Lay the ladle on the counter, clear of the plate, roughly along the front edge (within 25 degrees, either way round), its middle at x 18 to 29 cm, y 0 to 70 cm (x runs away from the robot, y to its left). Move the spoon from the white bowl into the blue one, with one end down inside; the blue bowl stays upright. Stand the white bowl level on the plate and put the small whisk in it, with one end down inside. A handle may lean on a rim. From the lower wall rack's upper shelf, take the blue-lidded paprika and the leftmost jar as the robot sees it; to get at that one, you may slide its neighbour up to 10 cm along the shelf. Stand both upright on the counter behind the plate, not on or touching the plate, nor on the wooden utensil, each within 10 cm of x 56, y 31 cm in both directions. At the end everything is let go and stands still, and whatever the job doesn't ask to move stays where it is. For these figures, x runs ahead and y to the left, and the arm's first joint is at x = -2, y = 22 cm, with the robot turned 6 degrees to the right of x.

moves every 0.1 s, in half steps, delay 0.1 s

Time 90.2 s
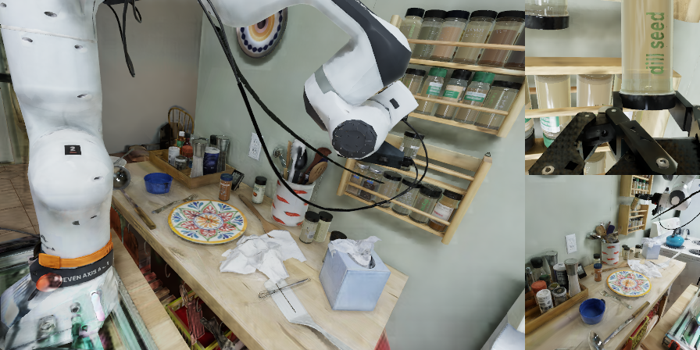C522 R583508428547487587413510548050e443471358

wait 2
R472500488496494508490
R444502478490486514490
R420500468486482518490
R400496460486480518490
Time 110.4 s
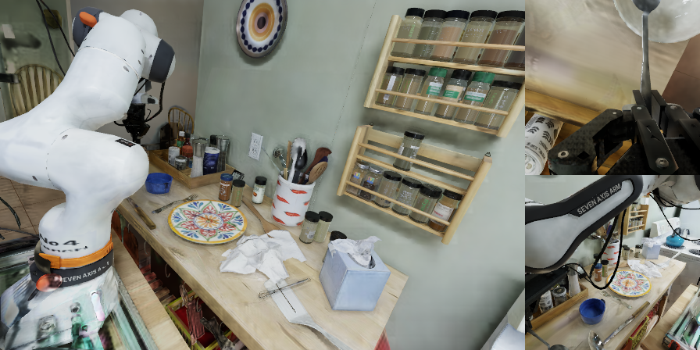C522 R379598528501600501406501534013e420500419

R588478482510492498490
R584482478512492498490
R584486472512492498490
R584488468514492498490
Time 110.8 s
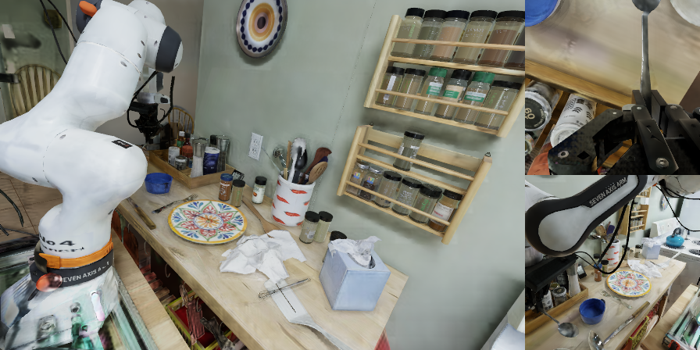C522 R393596526503600505405501531013e426494413

R582490462516492498490
R582490458516492498490
R580492450516492498490
R580492446518492496490
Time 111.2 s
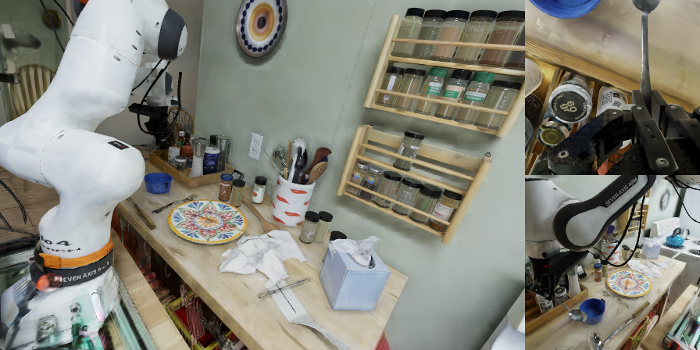C522 R406595521504599510404501528013e429487406

R578496446518494496490
R576498446518494496490
R562514456516494498490
R548530468514494498490
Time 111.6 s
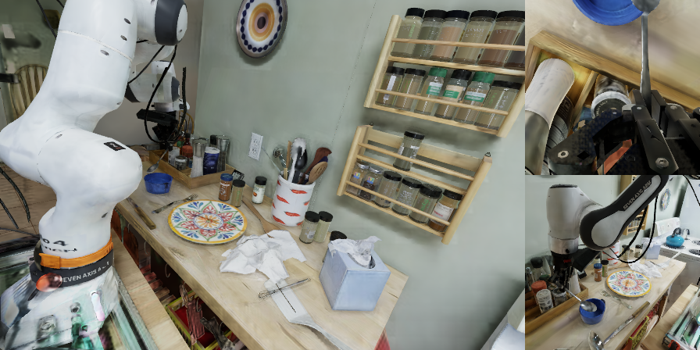C522 R417597513505598517403501526013e431481398

R528526482512496498490
R512532496508496500490
R504530506508496498490
R502528514508496498490
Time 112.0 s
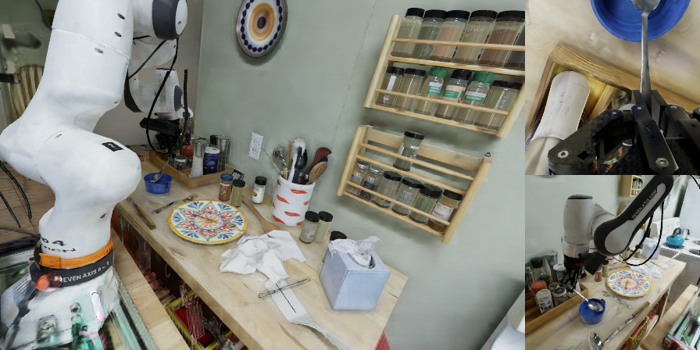C522 R420602509505598518403500525013e432480396

R502530520508498498490
R500530522506498498490
R498524524506500498490
R496522526506500498490
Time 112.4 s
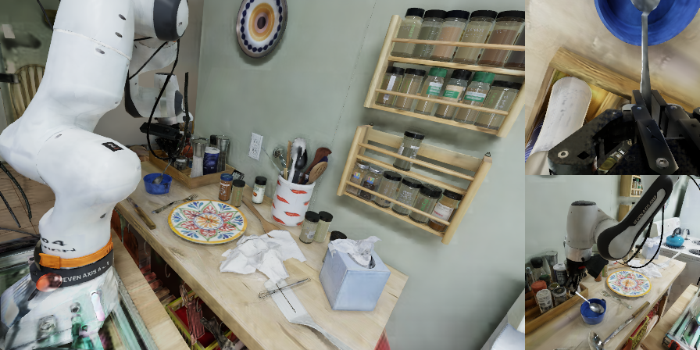C522 R421606508505598519403500523013e432481397

R496520526506502500490
R494522526506502500490
R496524526506502500490
R496520526508502498490
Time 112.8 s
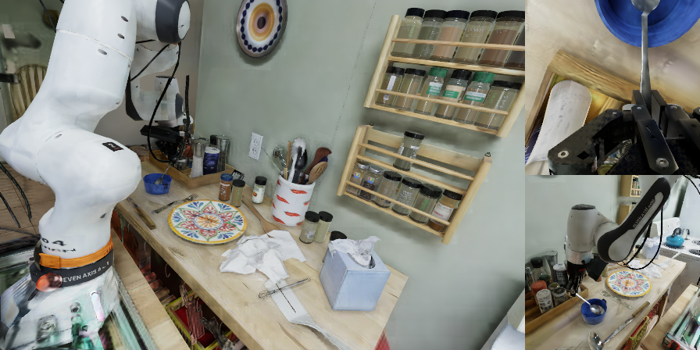C522 R421608508505598519403500523013e433481398

R494516526508502498490
R494510526508504498490
R494506524506504500490
R494504524506504500490
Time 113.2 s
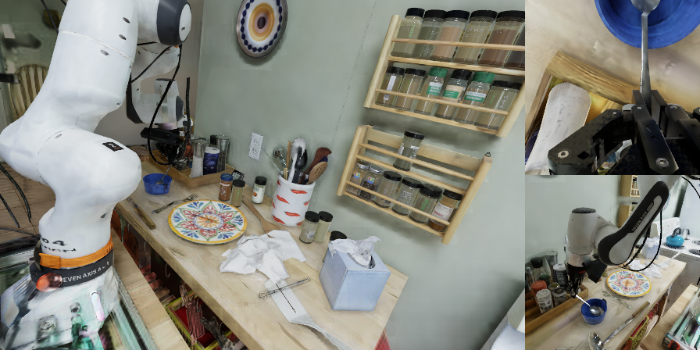C522 R421610508505598519403501523013e433482399

R496502524506502500490
R496504522
R496504520
R498502516
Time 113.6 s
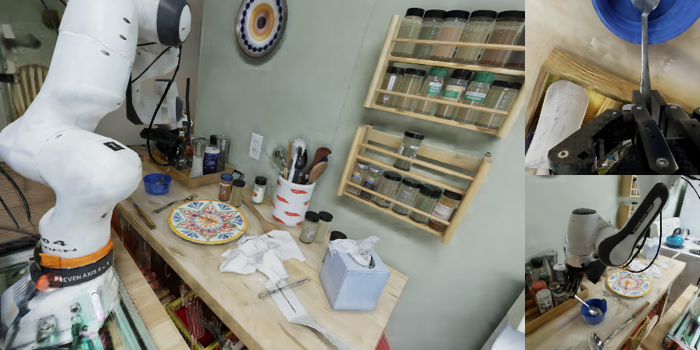C522 R421610510505598521403500523013e433483400

R500500510
R500498506
hold
hold
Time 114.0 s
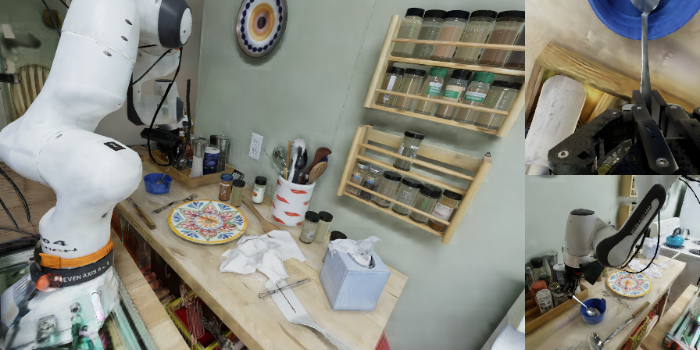C522 R421610511505597522403500524013e433483401

hold
R500500496
R500500496
R500500496
R500500496
R500500496
R500500496
R500500496500500500518
R500500496500500500518
R500500496500500500517
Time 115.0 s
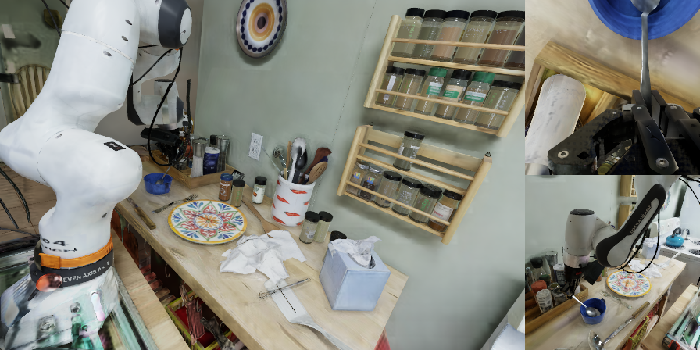C522 R421610511505597522403500524022e433483401

R500500496500500500508
R498458496500500500507
R496416494498500500507
R476412490496496510505
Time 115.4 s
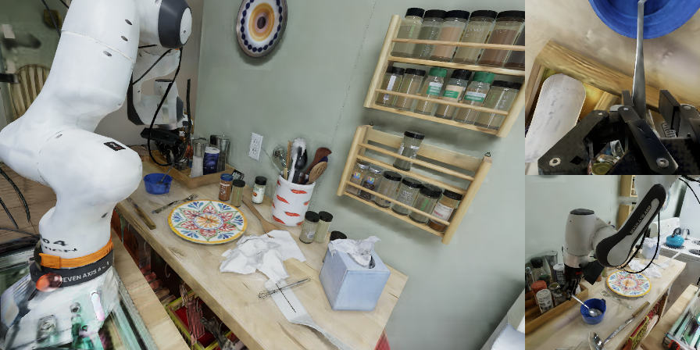C522 R420608512505597522403500524038e433482400

R456422482494492520500
R436456474492488528500
R424488470492484534500
R418508466490482538500
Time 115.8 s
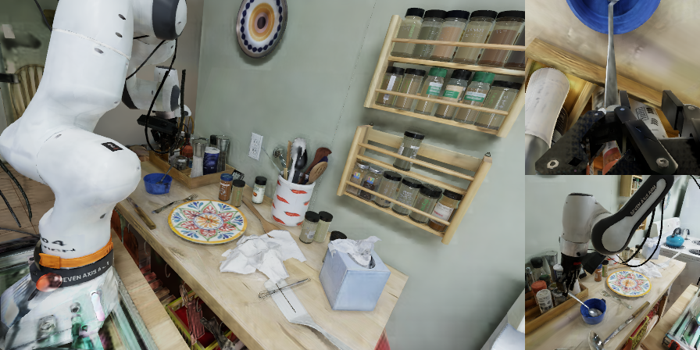C522 R412599510494598520403489521038e432480396

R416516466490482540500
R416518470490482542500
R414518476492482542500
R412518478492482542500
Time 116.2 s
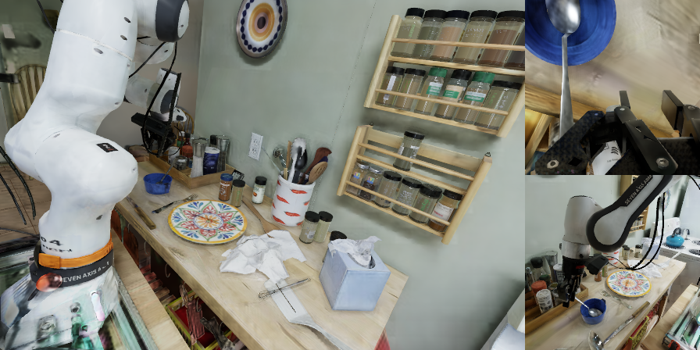C522 R399602506474596514405472515038e433481396

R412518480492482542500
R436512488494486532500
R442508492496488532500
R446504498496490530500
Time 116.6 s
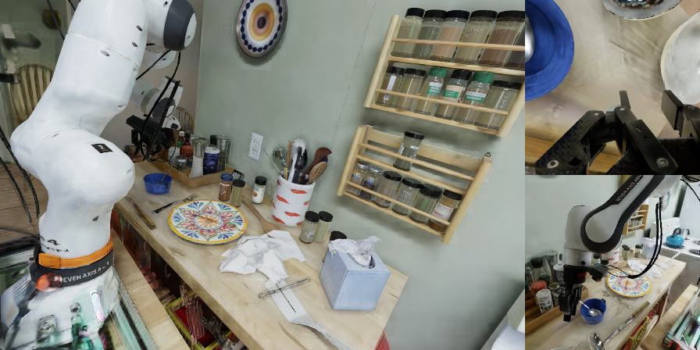C522 R388605502459591508410459511038e436483399

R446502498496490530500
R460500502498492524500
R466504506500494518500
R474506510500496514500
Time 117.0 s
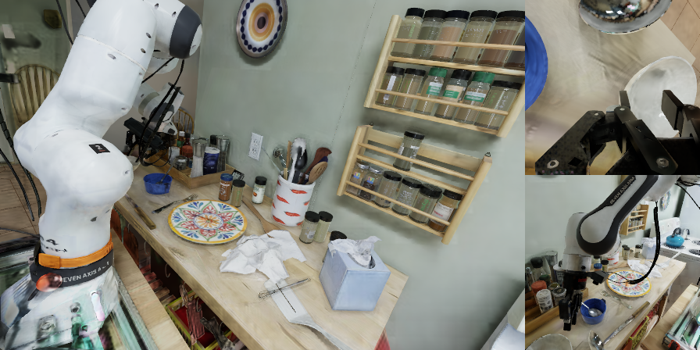C522 R382608500451587505413451509038e439485402

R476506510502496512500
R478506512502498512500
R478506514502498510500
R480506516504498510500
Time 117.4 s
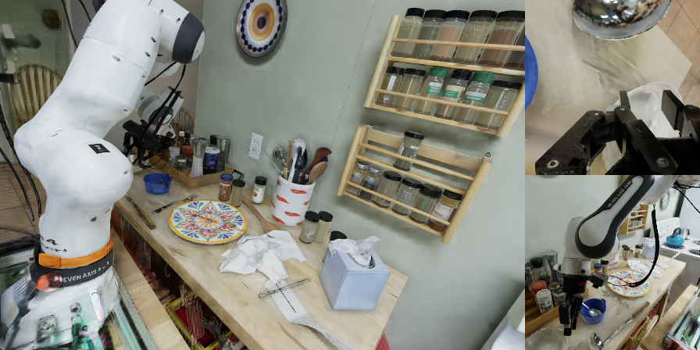C522 R380610499449586503414449509038e440487404

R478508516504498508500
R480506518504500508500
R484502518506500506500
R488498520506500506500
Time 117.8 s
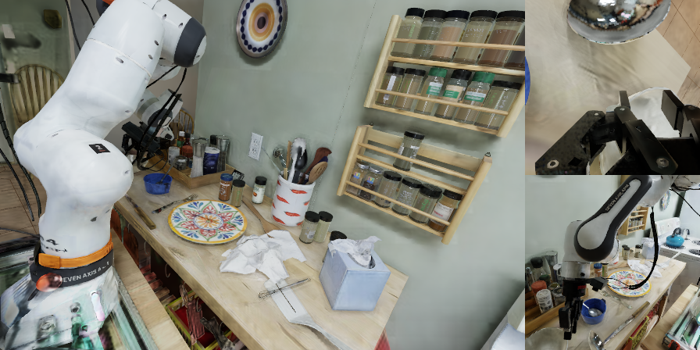C522 R378611499448585502415448508038e441488406

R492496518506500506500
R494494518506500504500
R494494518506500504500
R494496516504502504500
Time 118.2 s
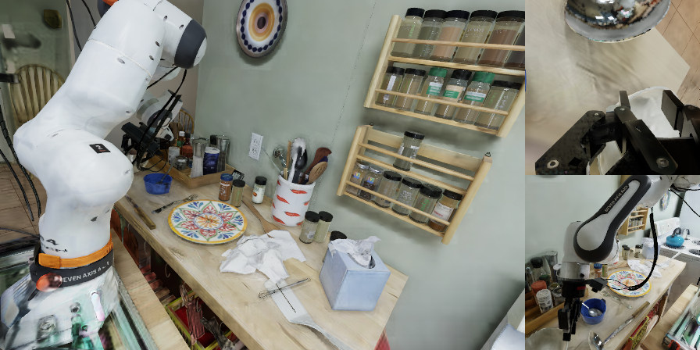C522 R378611500447585503415447508038e441489406

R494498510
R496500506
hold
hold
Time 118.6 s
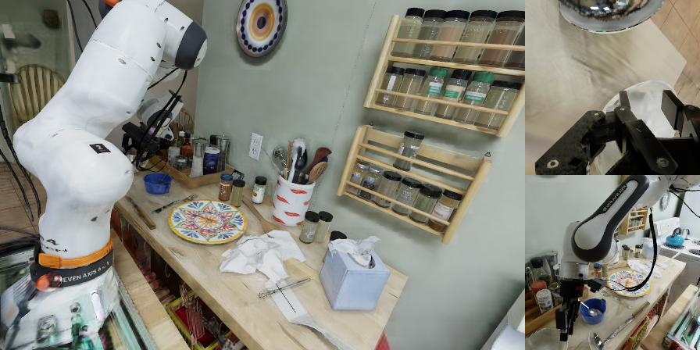C522 R377611502446584504416446508038e441489407

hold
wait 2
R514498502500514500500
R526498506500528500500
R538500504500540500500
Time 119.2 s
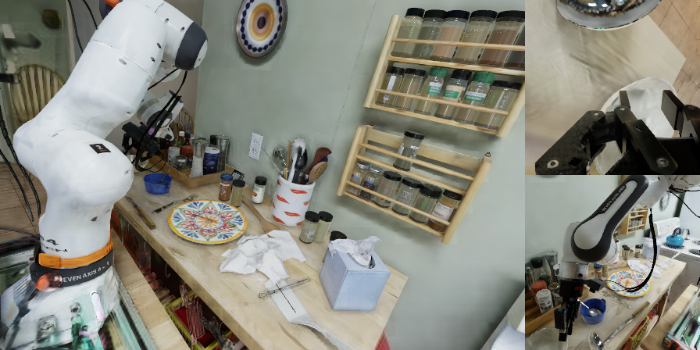C522 R377611504445583508417445511038e441489407

R548502498498546498500
R554500492496550496500
R556494488496552496500
R550494488494550494500
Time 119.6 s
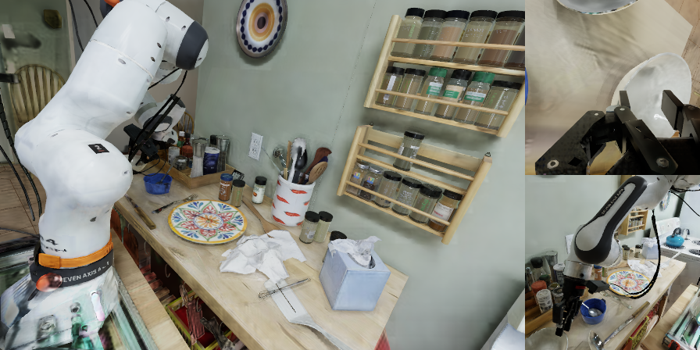C522 R383612507447582521423443528038e441489406

R546494486494548494500
R532508490494540496500
R516520494496532496500
R496538500496520496500
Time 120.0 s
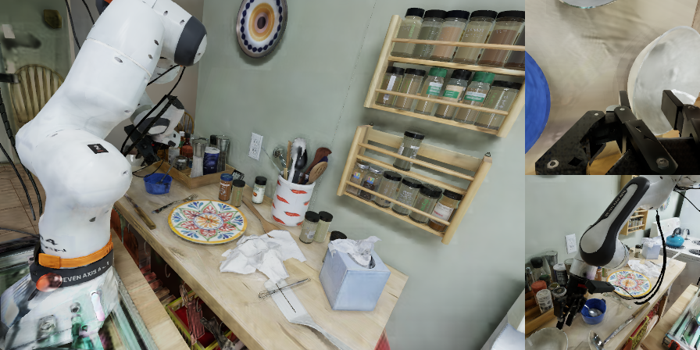C522 R388613508453583530429444543038e441488405

R480552506496512498500
R478554508496508500500
R482550514496506500500
R492534514496506500500
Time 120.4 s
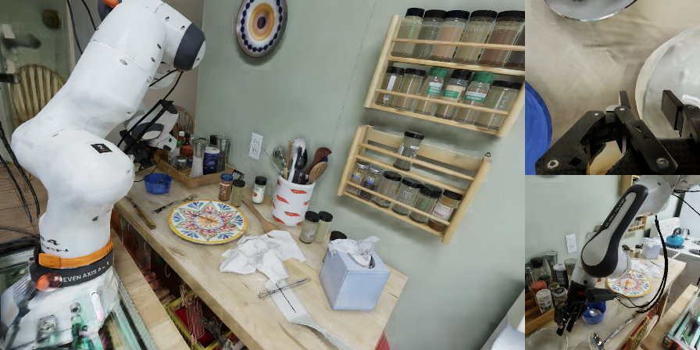C522 R384619507455584531430445546038e440491408

R500518514
R504508512
R506502508
R506500506498502498462
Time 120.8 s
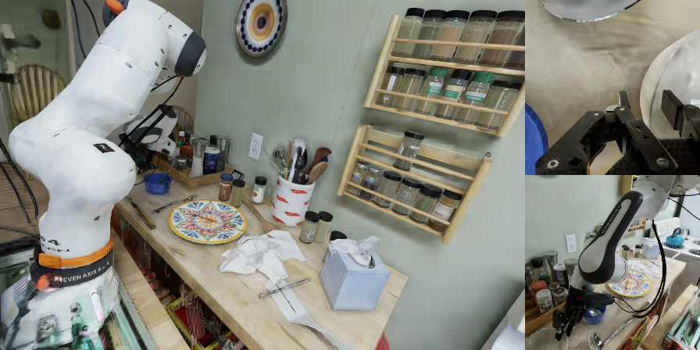C522 R384622509454583531431445547038e440493411

R504500504498502498462
R502502502498502498466
R502500500498502500476
R500500498498500500487
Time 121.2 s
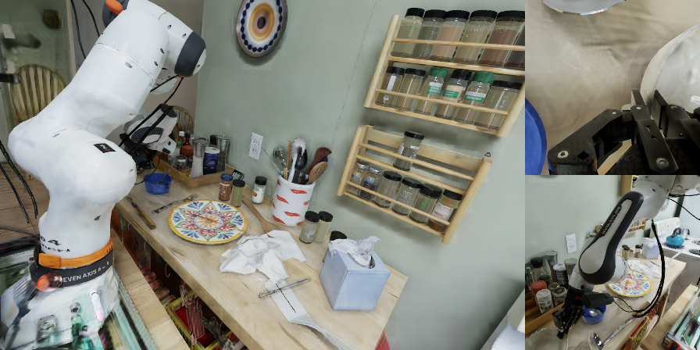C522 R384622509455584531431446548006e440493411

R502500498500500500493
R502460498500500500493
R502420496500500500493
R502380496
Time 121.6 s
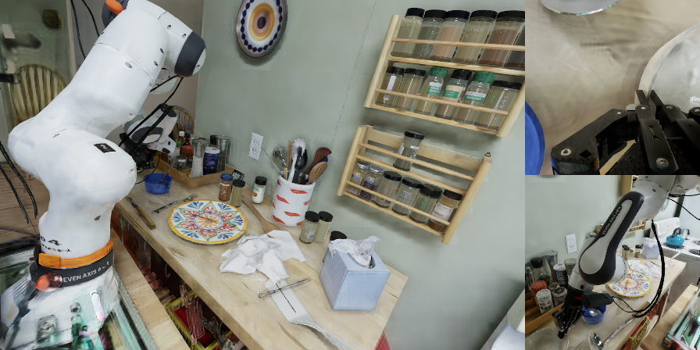C522 R384621510456584531432446548006e439491409

R502346494
R502370490
R502410484
R502452480
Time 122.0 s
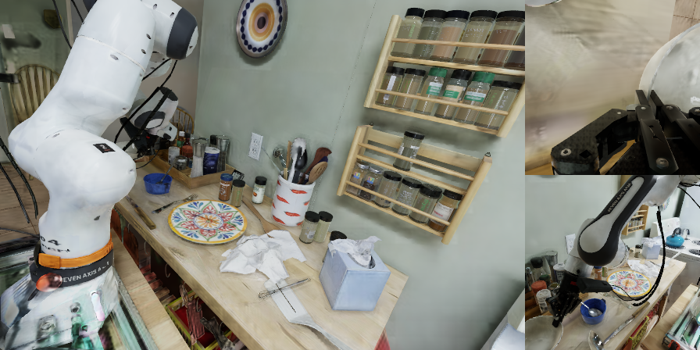C522 R384603512456584533431445548006e436485403

R500482476
R500492478
R500490482
R500486488
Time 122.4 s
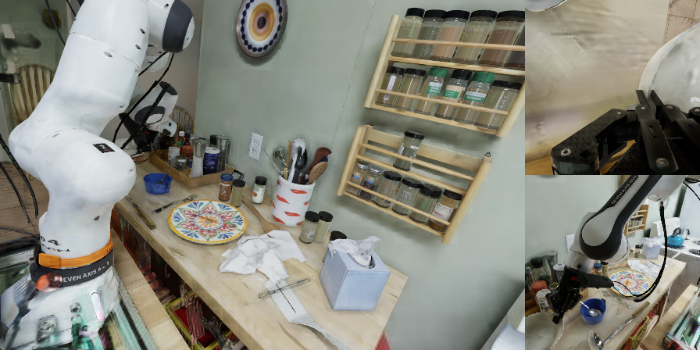C522 R384603510456584531431446548006e434483400

R500484492
R500488494
R498492496
hold
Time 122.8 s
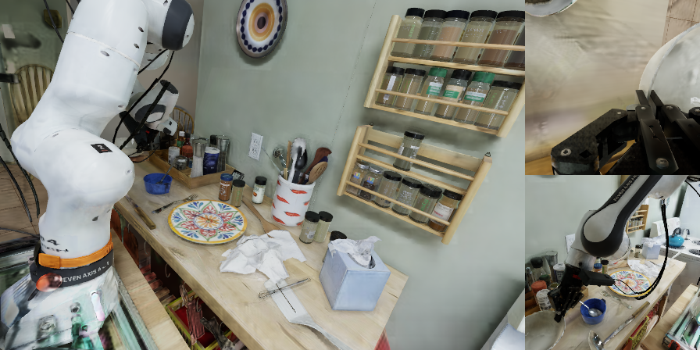C522 R384601509456584531431446548006e434482398

hold
hold
R500502504
R500502504
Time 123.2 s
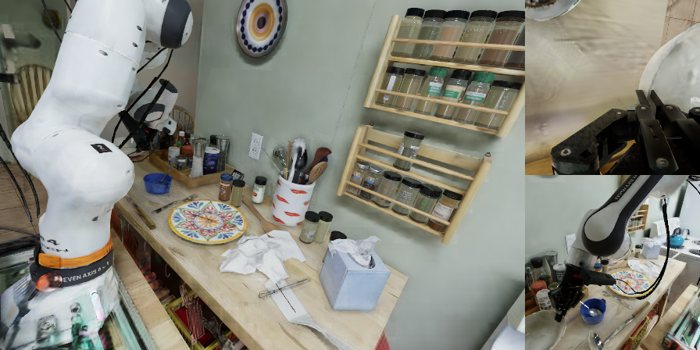C522 R384601509456584531431446548006e434481398

R500502504
R500502504
R500502504
R500502504
R500502504
R524502488
R546502470
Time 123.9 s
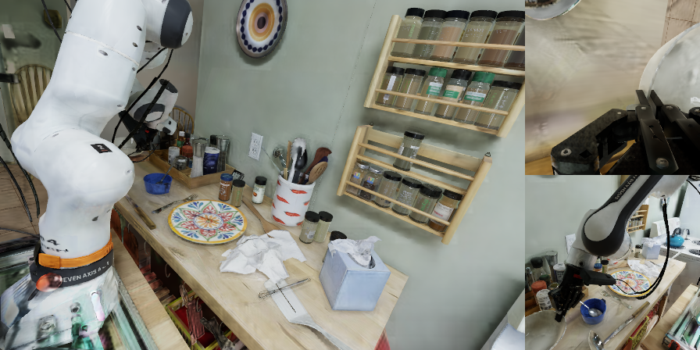C522 R384601509455584531431446548006e435481397

R568502452
R580500438
R582496430
R580492426
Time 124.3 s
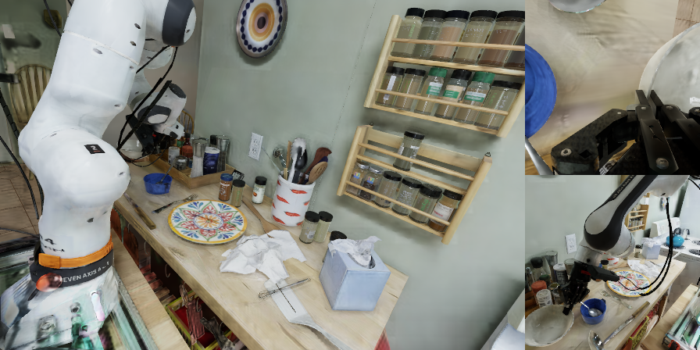C522 R395602504454583532432444548006e436479393

R578492424
R576492424
R578492424
R578492426
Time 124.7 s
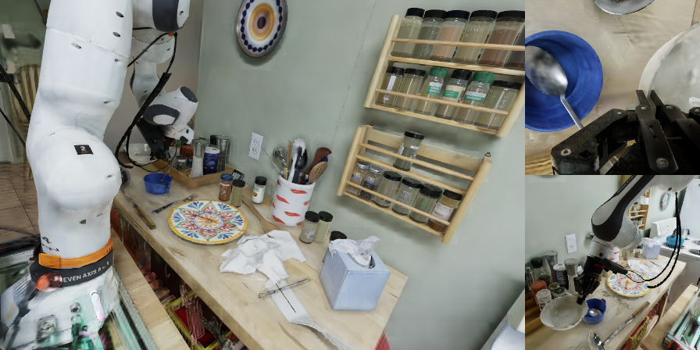C522 R406602495454583532432444548006e434475386

R580492426
R580494426
R582494426
R584494428
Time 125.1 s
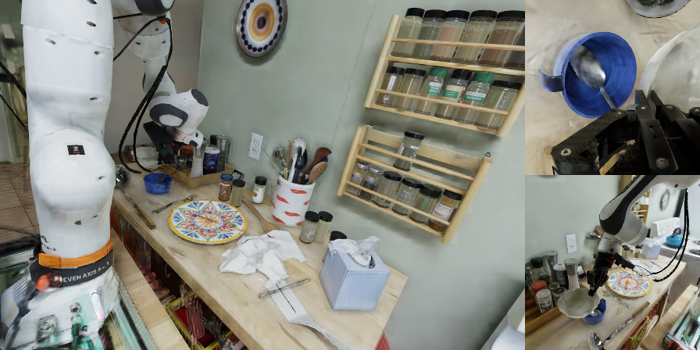C522 R417602486454583532432444547006e430473379

R582494428
R582494428
R580494428
R580494428
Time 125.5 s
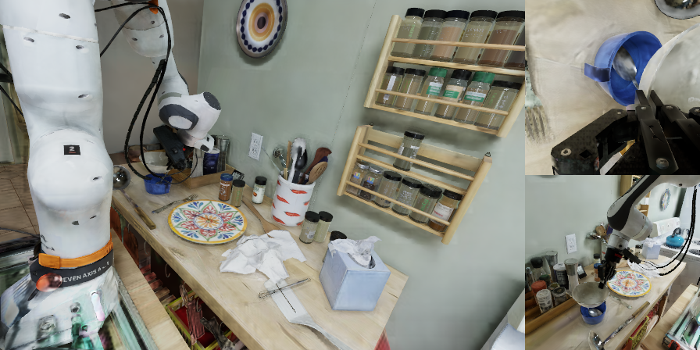C522 R429602477454583531431445547006e426471374

R580494428
R580494428
R580496428
R580498426
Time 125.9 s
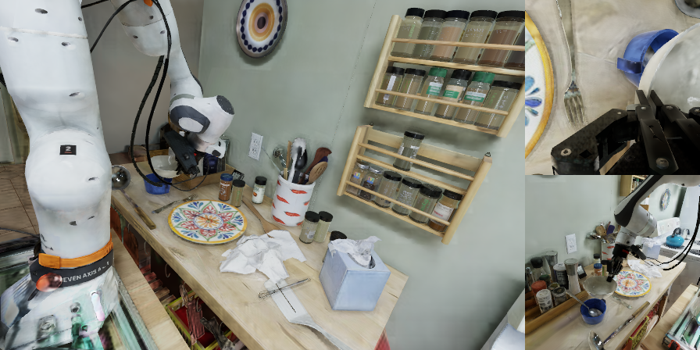C522 R441601469455583533432444547006e425470371

R580500424
R580500424494498498494
R580500424494498498494
R578500424
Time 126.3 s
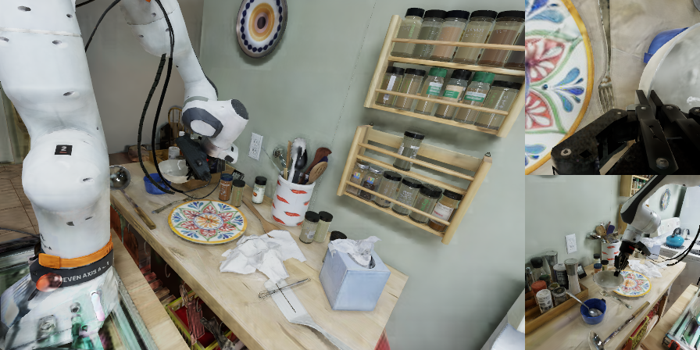C522 R453601461455583533432444547006e425470369

R578500424
R576500424
R576500424
R576500424
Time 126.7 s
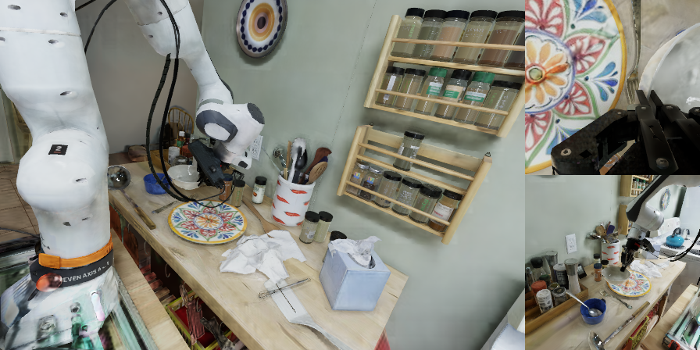C522 R465601452456583533432445548006e427470368

R576500426
R578500428
R578500432
R580502434
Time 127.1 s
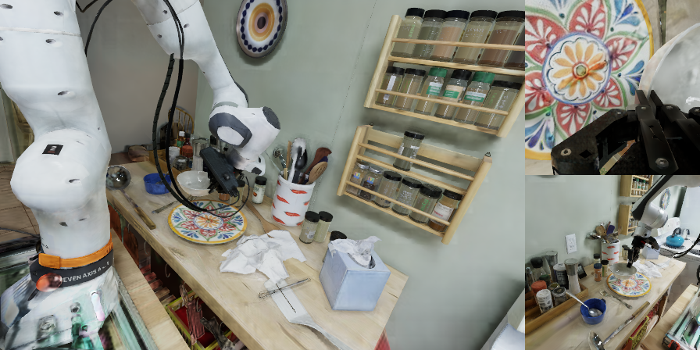C522 R476601442457584533431446548006e430470367

R572514442
R564528448496498504494
R546552462496496504494
R532568472496496504494
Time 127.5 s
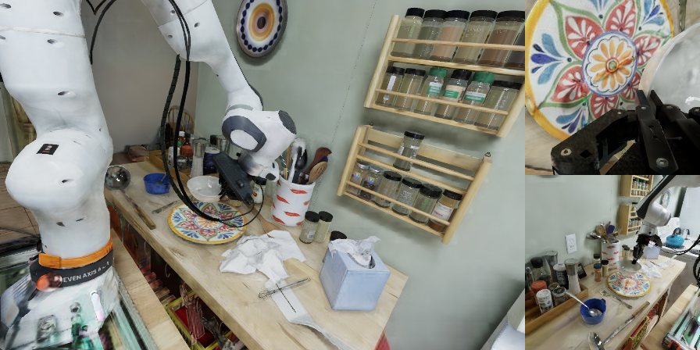C522 R485602435457584534431446548006e434470366

R522562482494496504494
R518564488494498502494
R518560492
R518556492
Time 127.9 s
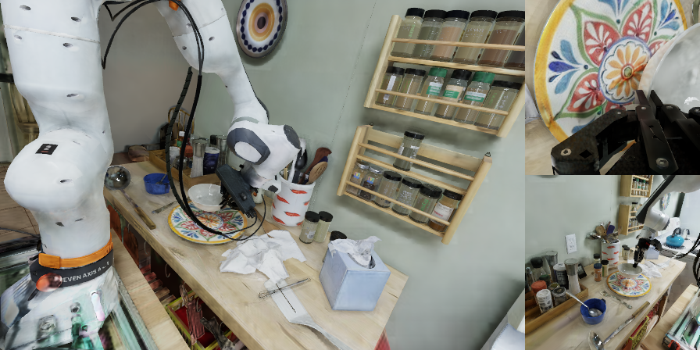C522 R486609434455583533432444547006e441472368

R516552494
R514546494
R512536496
R512532498
